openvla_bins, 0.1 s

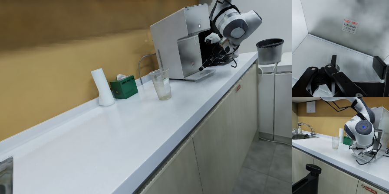R 345 -180 884, -42 52 74, 59 -47 66, 62. Camera 254, -26 -91 -31

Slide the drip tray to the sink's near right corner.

129 131 129 128 128 128 190
